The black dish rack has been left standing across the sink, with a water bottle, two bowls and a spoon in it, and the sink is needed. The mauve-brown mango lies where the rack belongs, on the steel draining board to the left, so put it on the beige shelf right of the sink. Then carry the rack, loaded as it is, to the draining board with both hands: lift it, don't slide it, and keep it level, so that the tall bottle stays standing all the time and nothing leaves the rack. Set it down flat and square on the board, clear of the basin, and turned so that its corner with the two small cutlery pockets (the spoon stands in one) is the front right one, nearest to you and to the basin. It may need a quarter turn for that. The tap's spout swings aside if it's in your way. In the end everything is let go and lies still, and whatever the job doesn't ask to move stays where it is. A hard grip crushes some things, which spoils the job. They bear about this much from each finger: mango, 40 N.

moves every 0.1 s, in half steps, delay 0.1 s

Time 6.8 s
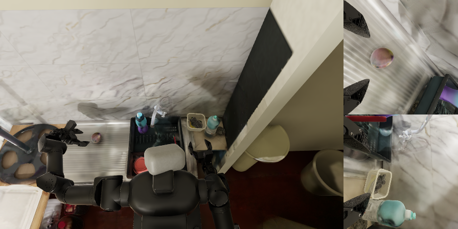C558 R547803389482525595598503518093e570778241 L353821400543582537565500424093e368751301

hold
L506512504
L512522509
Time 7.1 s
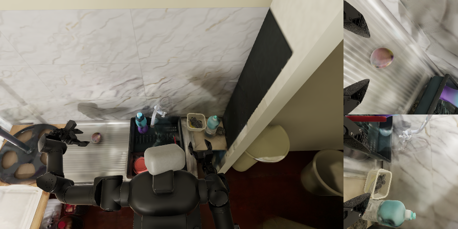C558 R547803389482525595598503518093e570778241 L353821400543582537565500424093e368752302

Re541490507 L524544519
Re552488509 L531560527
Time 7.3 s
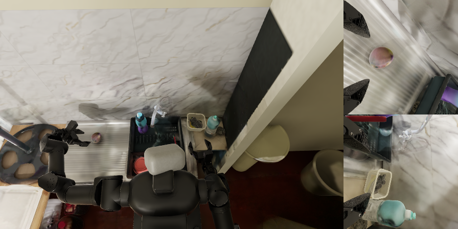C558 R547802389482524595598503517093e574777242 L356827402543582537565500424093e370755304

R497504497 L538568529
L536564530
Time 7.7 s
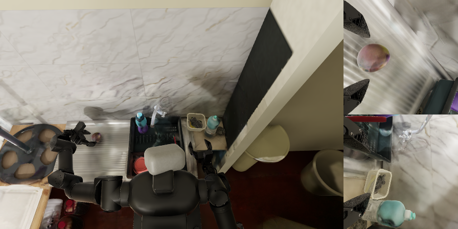C558 R546802389482525595598502518093e577777242 L362838407544582537565500424093e374761309

Re542488511 L511522513
L509512507
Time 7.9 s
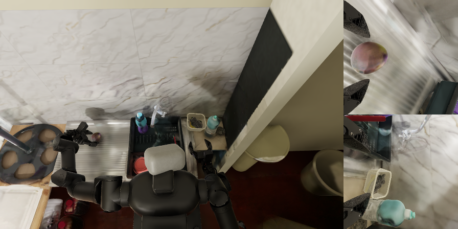C558 R547802389482525595598502518093e579776243 L363840408544582537565500424093e376762311

L501504504500500500494
L501502502500500500494
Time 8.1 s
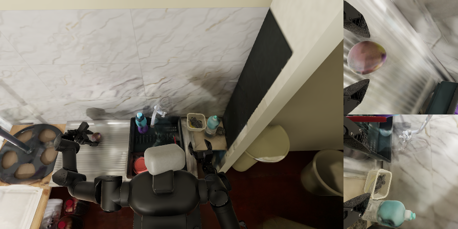C558 R546802389482525595598502518093e580776243 L364841408543582537565500424092e376763311

L501500502500500500487
L500500500500500500487
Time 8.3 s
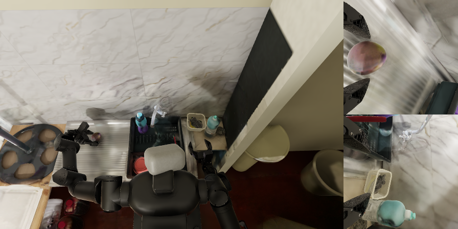C558 R547802389482525595598503518093e580776243 L364841408544582537565500424087e376763312

L500500500500500500487
L500500500500500500487
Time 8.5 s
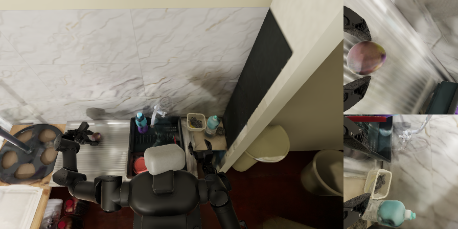C558 R547802389482525595598503518093e581775243 L364841408544582537565500424078e376763312

L500500500500500500487
L500500500500500500487
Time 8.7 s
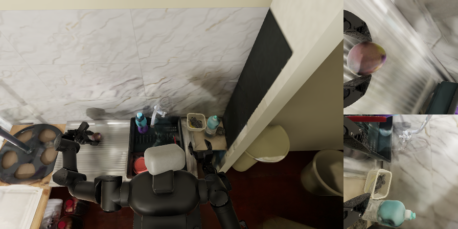C558 R547802389482525595598503518093e581775243 L364841408544582537565500424072e376763312

L500500500500500500487
L500500500500500500487
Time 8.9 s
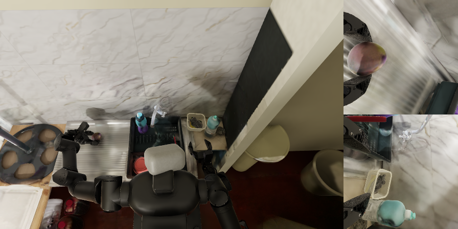C558 R547802389482525595598503518093e581775243 L364841408544582537565500424069e376763312

L500500500500500500487
L500502500500500500487
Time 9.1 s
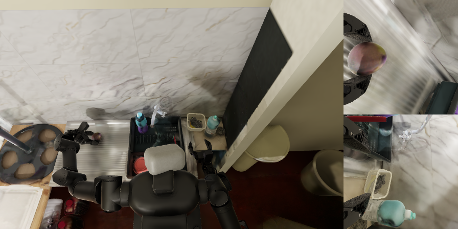C558 R547802389482525595598503518093e581775243 L364841409543582537565500424068e376763312

L500502500500500500494
L500502500500500500494
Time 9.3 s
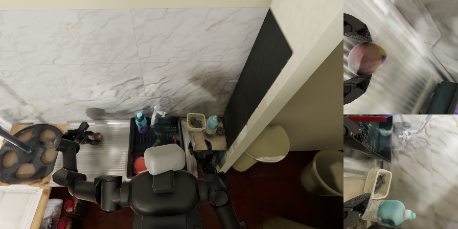C558 R547802389482525595598503518093e581775243 L364841409544582537565500424068e376763312

R495498498499498504500 L499492498500500500494
R492498494498498507500 L501484496500500500504
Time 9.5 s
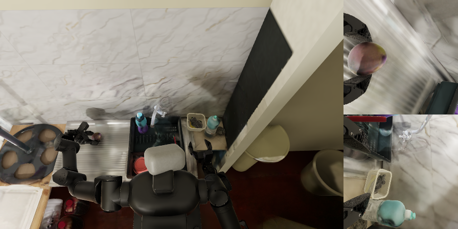C558 R546802388481525595598504518093e581775243 L364841408544582537565500424068e376763311

R487494488496496512500 L498464494
R479490484496492518500e512484492 L495448493
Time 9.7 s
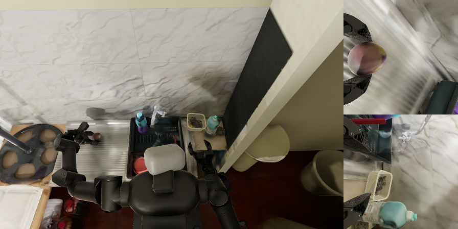C558 R544802387479525594598509520093e581774242 L364839407544582537565499424068e375762310

R473486478495490523500e516480490 L497430491
R465486474493488528500 L500420487
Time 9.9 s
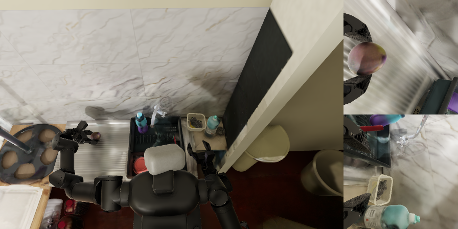C558 R541801384471525592595520524093e582772241 L364830406544582537565499424068e372758306

R459482468491486533500 L512406487507502495500
R456478467489484536500 L523400486510504492500
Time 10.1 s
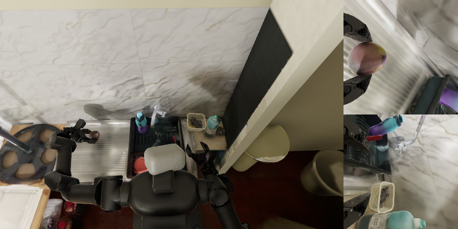C558 R537800382465524591591530527093e583771240 L365823405546580538565499424068e369755302

R454478465487482534500 L539402484511504488500
R453476468485482535500 L554404485513504483500
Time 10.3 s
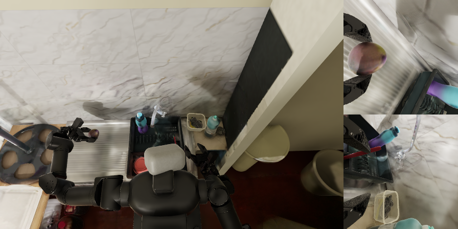C558 R532798378456524587584544531093e583769239 L369813404550577540564499423068e367751297

R451472469485482535500 L576412481517506477500
R451468469484480533500e532490512 L589416481520508472500
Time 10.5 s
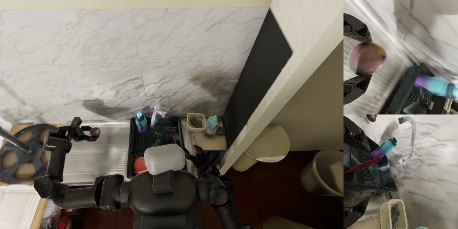C558 R526795375447522582575557533093e585768239 L377804402557570544563498422068e366750292

R449466471484480531500e537492521 L602422477520508467500
R448466474483480529500 L608422475521508465500
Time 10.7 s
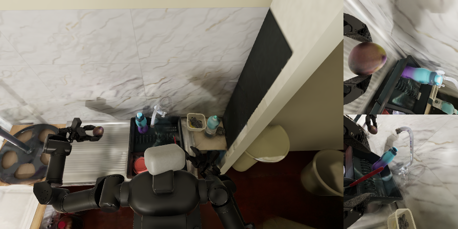C558 R521792371439521576565568533093e588768241 L387797400565560546560496420068e367753287

R446464474481480530500 L612426469521508465500
R447460476479480531500 L611428465521508463500
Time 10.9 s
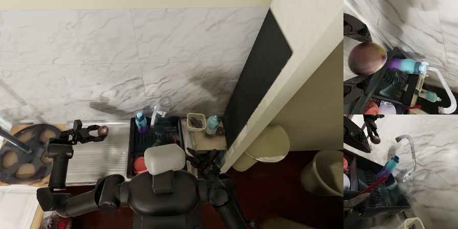C558 R514788367429518568551580531093e592768245 L402788396576544548556493418068e371761281

R446458479478480529500 L612432462518508462500
R446460481478482527500 L613436460518506462500
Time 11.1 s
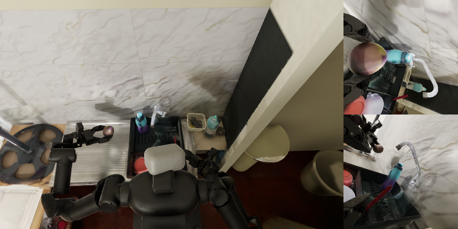C558 R510785366425517564542586528093e595769248 L410783393581533548554491416068e374766277

R445458481476482528500 L614440455516506462500
R443456482474482528500 L614444451516506462500
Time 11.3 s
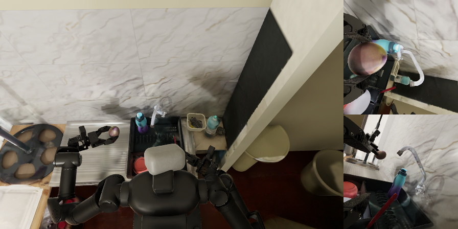C558 R504781364419514557531593521093e597771253 L422777389585519548551489415068e379772273

R443454484473482526500 L615446448516506460500
R441452483473484526500 L616448444515506459500
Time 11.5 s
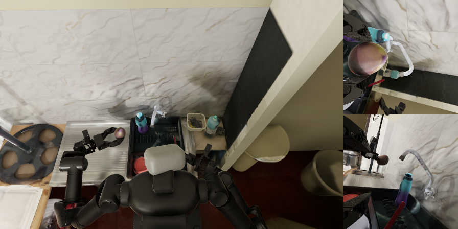C558 R497775361414511549518598510093e599774259 L436770383588501547547487413068e388779267

R442448487471486527500 L615452442513506459500
R442448485471484527500 L615454440513506459500
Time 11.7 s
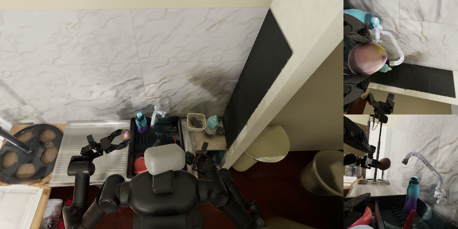C558 R492771360411508545511599502093e600776263 L445767379588490546544485412068e394783263

R447452487474486522500 L607458443513504464500
R450454490475490519500 L598462448509504467500
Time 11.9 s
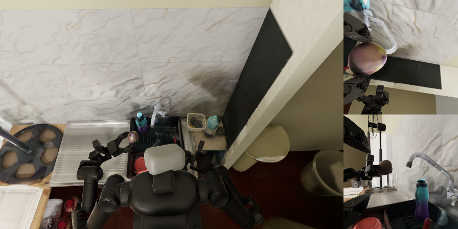C558 R486766359408506540501599489093e598780269 L458762372586473544540483410068e405787257

R458458489479492518500e471534525 L578470457507504472500
R464462489484492516500 L564474465507502476500
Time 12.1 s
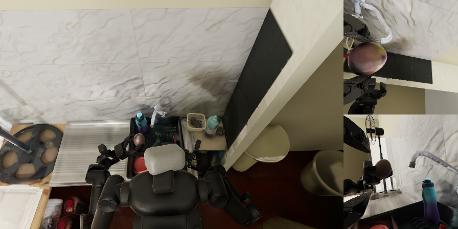C558 R482763358407503537496598481093e596783271 L466759368584465542538482409068e412788254

R475472496489496510500 L544482474505502483500
R482478498494496506500 L531486480504502486500e501492485
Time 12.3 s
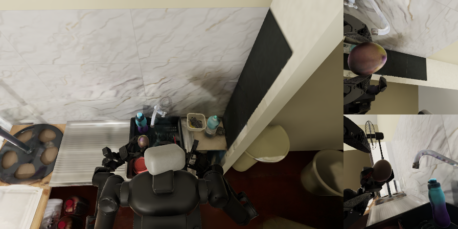C558 R480762358407502536493597477093e594784272 L469758366582461541537481409068e414788253

R490484497 L516492490502500493500e485490493
R497492499 L508500493
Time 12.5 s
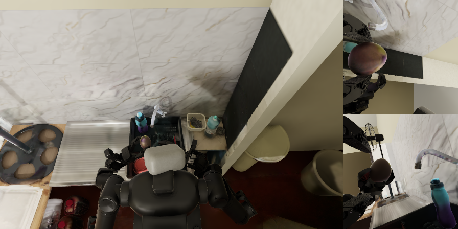C558 R479760357406501535492597476093e594785273 L471757365581458541536481409068e414788252

hold
hold
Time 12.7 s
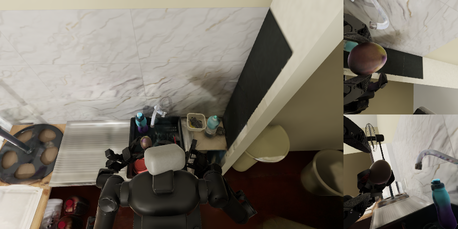C558 R479760357406501535492597476093e593785273 L471757365581458541536481409068e413787251

hold
hold
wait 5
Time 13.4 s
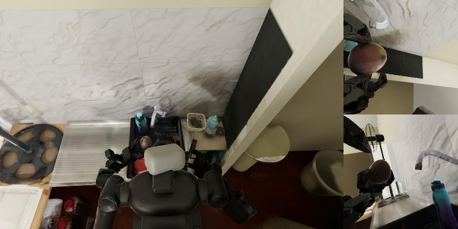C558 R479760357406501535492597477093e593786274 L471757365581458541536481409068e413787251

hold
R486498507
R471498513
R444496522
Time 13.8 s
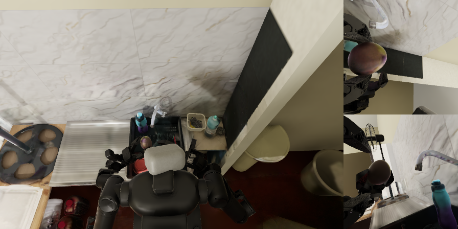C558 R476759358406501535492597477093e590788276 L471757365581458541536481409068e413787251

R425496529 Le478492504
R428494524 Le473492503
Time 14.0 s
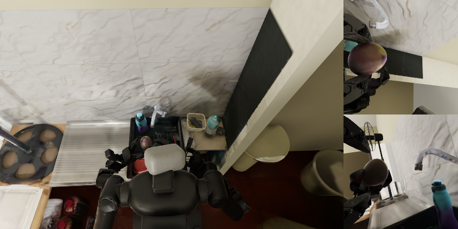C558 R468759362406501535492597477093e583793282 L471756365581457541537481409068e411787251

R438496518 L502506499
R462500511
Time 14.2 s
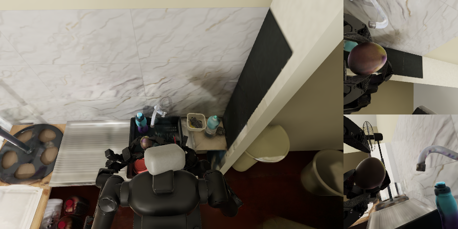C558 R463759364406501535492597477093e579795284 L471757365581458541536481409068e411786251

R479500505
R491504505498500501494
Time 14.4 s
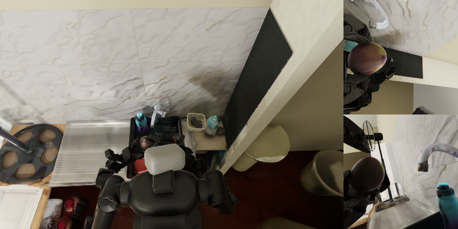C558 R461758364406500535492597477093e576796286 L471757365581458541536481409068e411786251

R497504503498500501494
R499504503500500500487
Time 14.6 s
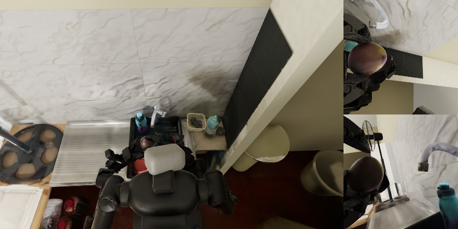C558 R461758364406500535492597477089e576796287 L471757365581458541536481409068e410786251

R498502501499500498487
R500502500499500498487
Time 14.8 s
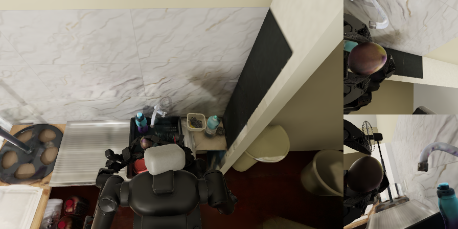C558 R460759365406500535492597477081e576796287 L471757365581458541536481409068e410786252

R500500500500500500487
R500500500500500500487
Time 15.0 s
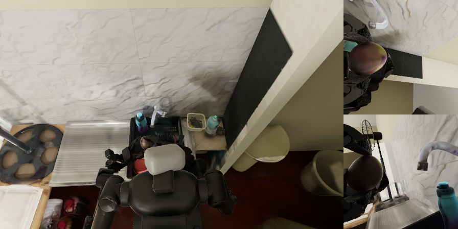C558 R460759365406501535492597477076e576796287 L471757365581457541537481409068e410786252

R500500500500500500487
R500500500500500500487
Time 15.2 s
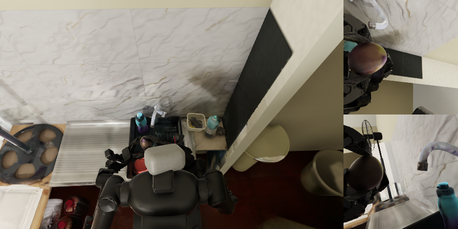C558 R461759365406501535492597477074e576796287 L471757365580457541537481409068e410786252

R499500498500500500487
R499500498500500500494
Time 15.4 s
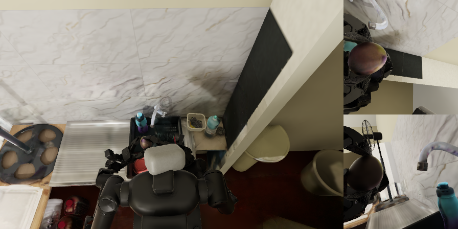C558 R461759365406501535492597477073e576796287 L471757365580457541537481409068e410786252

R499500498500500500494
R499500498500500500494 L504502499500502500525
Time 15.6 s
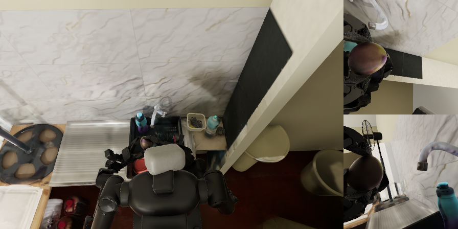C558 R460759365406501535492597477073e576796287 L471757365580457541537481409070e410786252

R499500498500500500504 L504500499500502500525
L502500499500500500520
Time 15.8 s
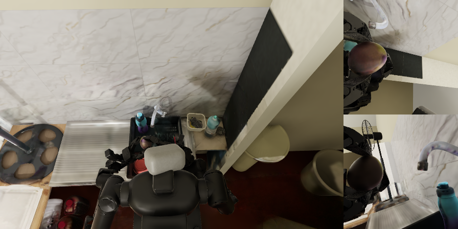C558 R460759365406501535492597477073e576796287 L471757364581458541536481409087e410786252

L498500501500500500509
hold
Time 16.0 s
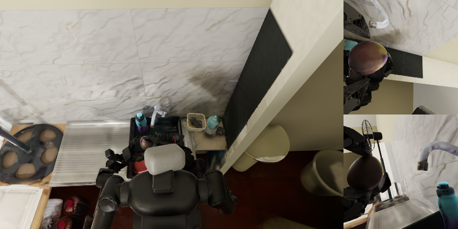C558 R460759364406501535492597477073e576796286 L471757364581458541536481409093e410786252

hold
hold
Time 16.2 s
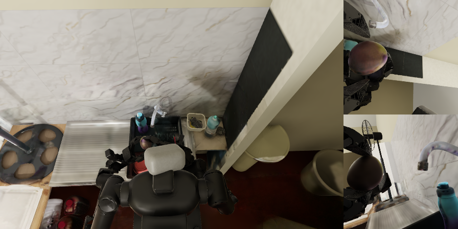C558 R460759364406501535492597477073e576796286 L471757364581457540536481409093e410786252

hold
R502500499 L490504497
R506500498 L483508493
R521504499501500496500 L467518486
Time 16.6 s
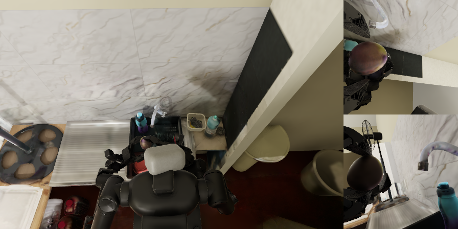C558 R461759364406500535492597477073e577796286 L470757364581457540535481408093e410786251

R534508501501500491500 L455524480497498503500
R554518508504502482500 L444526480491496505500e477464464
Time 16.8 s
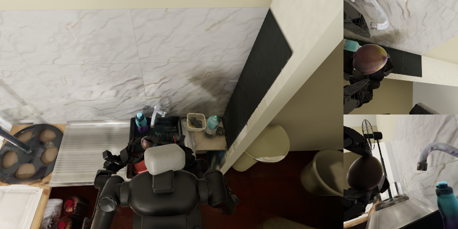C558 R465760364406505535496597477073e581794286 L464760361581458541536480409093e408783248

R568524512508502476500 L440524479487494507500
R586534522511504466500 L444518486482492509494
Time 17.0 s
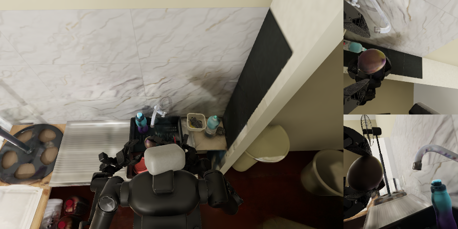C558 R470762365407510535503598479073e586792286 L459762360581461544538478410093e406780245

R599544527512504457500 L451510492476490511494
R603548533514506455500 L460502500471488514494
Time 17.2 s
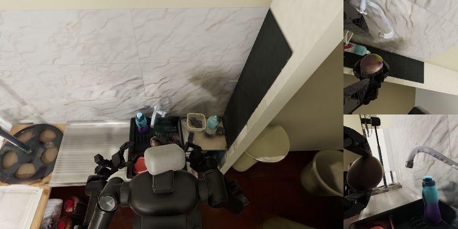C558 R483768368411525538521597484073e596786288 L453763360580470552543469415089e403773240

R603550538513506453500 L465498504468488518487
R603554540513506453500 L470496506468488518487
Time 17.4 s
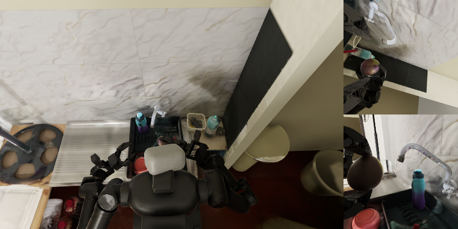C558 R493773372417538541536592488073e603780289 L449762361579480559549462422083e400766237

R603556540513506453500e548450504 L471500508469488520487
R604564542512506451500e541454502 L471506508469488520487
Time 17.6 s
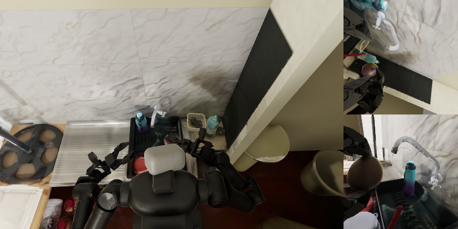C558 R500778374423547543548587491073e607776289 L447763362577489563553457427076e397762235

R605564544513506453500 L470508511469488520487
R605568545511508454500 L471514514469488521487
